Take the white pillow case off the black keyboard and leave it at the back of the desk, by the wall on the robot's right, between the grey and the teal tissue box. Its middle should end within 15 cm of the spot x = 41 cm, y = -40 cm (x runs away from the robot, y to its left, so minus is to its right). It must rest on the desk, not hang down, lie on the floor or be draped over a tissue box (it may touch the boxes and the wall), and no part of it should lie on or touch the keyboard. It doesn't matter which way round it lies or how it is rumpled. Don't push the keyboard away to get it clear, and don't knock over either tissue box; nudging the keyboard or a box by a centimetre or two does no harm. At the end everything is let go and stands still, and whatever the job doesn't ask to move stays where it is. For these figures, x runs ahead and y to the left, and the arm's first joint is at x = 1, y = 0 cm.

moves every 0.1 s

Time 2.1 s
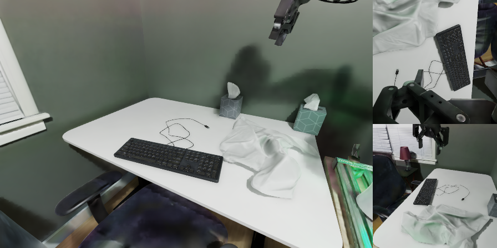C526 R566504392474596497440482422088e670447309

R506518499501492498471
R513536498503484495471
R521558498504477493475
R526572498505474493484
R528580498505473494493
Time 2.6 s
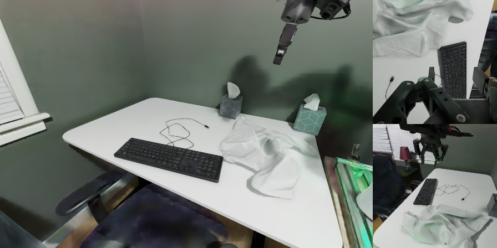C526 R572520391482598495456488411059e670447310

R529582497505472494500
R529581496505472494500
R528580495506472494500
R525572496506472494500
R523566497505471494500
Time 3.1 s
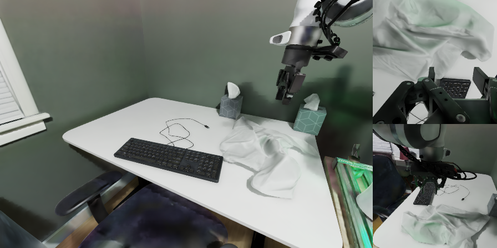C526 R584551389494600497488496401059e670446312

R517550498505471494500
R512538500505471494500
R505521502504479496500
R501509503502488499500
R499502504501494500500
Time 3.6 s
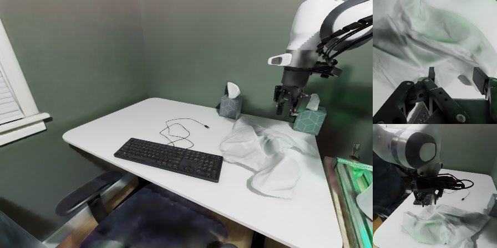C526 R588563387501600499513499401059e667444316

R500500505501496501500
R500499505501497501500
R499499505501497501500
R499499504
R499499502
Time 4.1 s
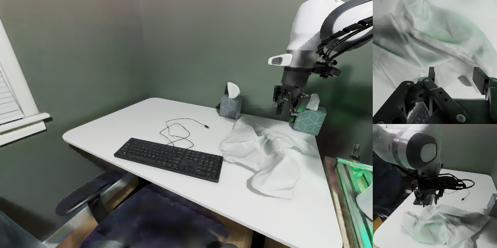C526 R588563388500600500516500401059e667444316

R499499501
hold
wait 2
R500517502
R500536503
R501557502
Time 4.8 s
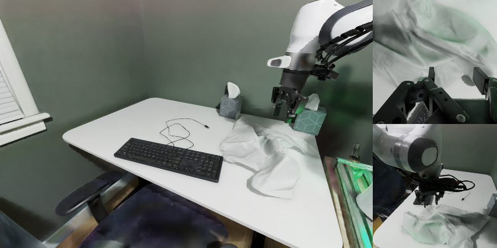C526 R587567390498600501516502401059e664443319

R502572500
R503575500
R504572501499500497500
R504562501499500497500
R504554501499501497500
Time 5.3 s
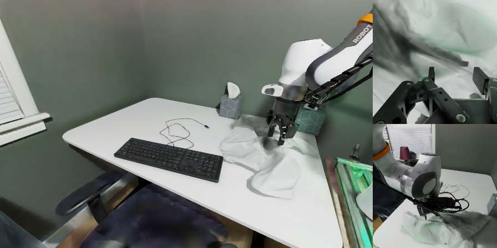C526 R587590390498600501518502402059e644439334

R503542500499501497500
R503532501
R502520502500502498460
R502511503500502499460
R502506501499502500460
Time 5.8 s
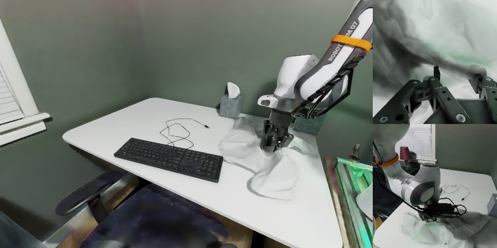C526 R587598391499600502518502402042e630440341

R504506498499502499460
R505506496499502499463
R506507495498502499472
R505506495499502499481
R505505497499501499490
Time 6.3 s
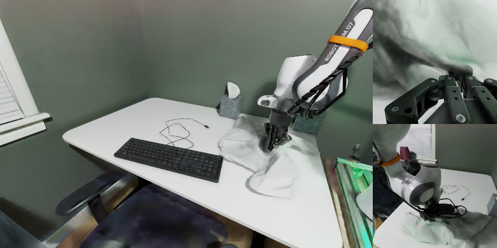C526 R587599391499600501517501401010e629440341

R504504497499500499490
R504503497499500499490
R503503497
R502502497
R502501497
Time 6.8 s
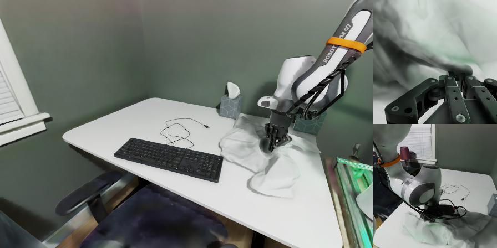C526 R587600391500600501516501401010e628440341

R501501498
R501501498
R501500498
R501500498
R501500498
R501500498
R501500498
R501500498
R501500498
R501500498
R501500498
R501500498
R501500498
R501500498
R501485498500501500490
R501469498
R502453503500506500490
R499438511500511502490
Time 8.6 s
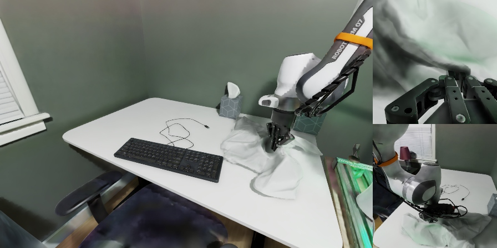C526 R589596390503600499515498401010e633440340

R498444531502515503490
R499455548503516503490
R503474558503514502490
R506489563502512501490
R506506558501508500490
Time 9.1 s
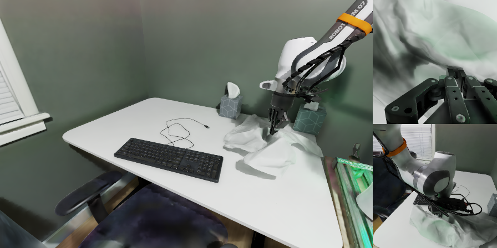C526 R591587402499600499499499400010e641439337

R503519554501504499490
R499527542502501498490
R496530532503499497490
R494525523503498498490
R492519518503498499490
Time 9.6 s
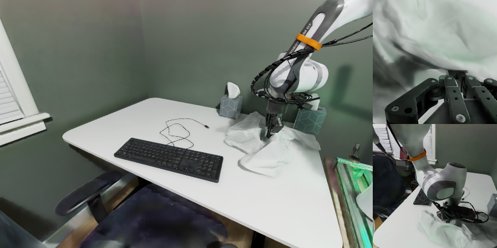C526 R594598413501600499495499400010e620443347

R490508515
R490499513
R500500500500500500490
hold
hold
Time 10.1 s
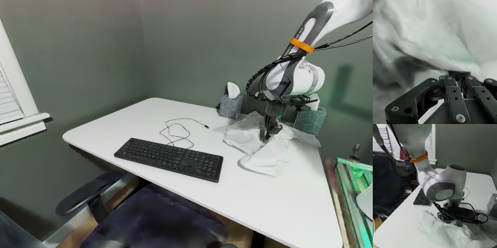C526 R594600414501600499495499400010e617444348

hold
hold
R500500500500500500517
R500500500500500500517
R500500500500500500516
R500500500500500500507
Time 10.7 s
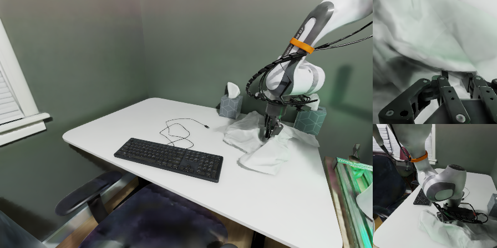C526 R594600413501600499495499400027e617444348

hold
hold
hold
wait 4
R500479500500500500540
R500458500500500500540
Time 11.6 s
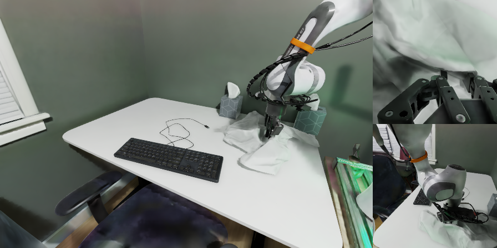C526 R595599414503600499496499400034e620443347

R498431499500501500540
R492406498500502504540
R489395499500503507540
R493393501501503507533
R498410502502503506524
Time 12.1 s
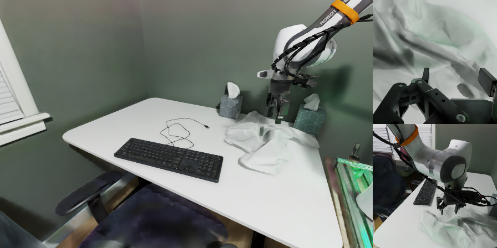C526 R594575413503600496497496400078e644439337

R501428502503503504515
R503453502504503501506
R504470503504503499500
R505480504504502498500
R505483505503502498500
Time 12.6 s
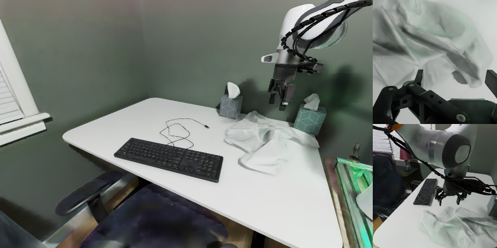C526 R593564412500600496497496400088e655440331

R506484506503502498500
R506484506504503499500
R505484506503502499500
R503487503
R501492501
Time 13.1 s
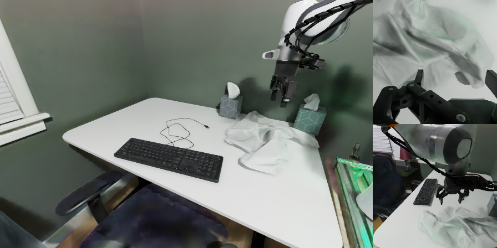C526 R594560414502600498495499400088e657441329

R500497500
hold
R500503499
R500503499
R500503500
R500503500
R500503500
R500503500
R499503500
R499502501
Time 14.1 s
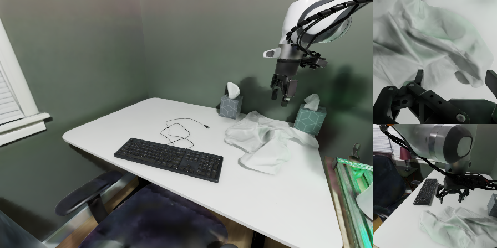C526 R594559413501600499495499400088e658441328

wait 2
R498500501
R498499502
R498499502
R498499502
R498499501
R499499501
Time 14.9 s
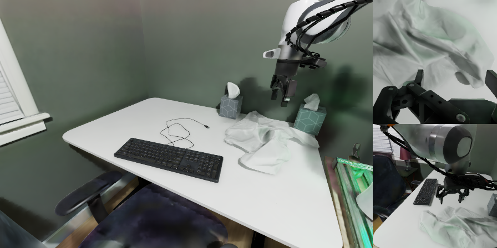C526 R594560413502600499495499400088e658441329

hold
hold
hold
hold
hold
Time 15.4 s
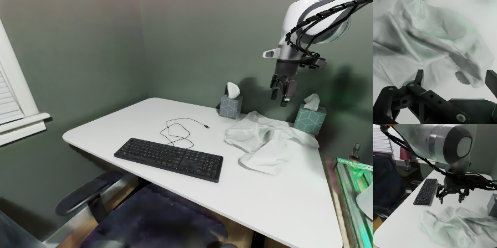C526 R594560414501600499495499400088e658441329

hold
hold
hold
hold
hold
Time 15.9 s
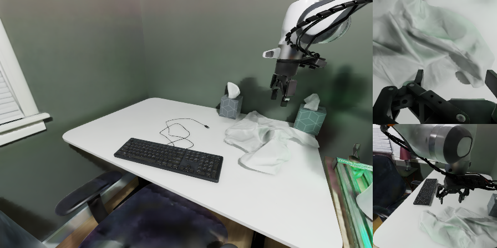C526 R594560414501600499495499400088e658441329

done
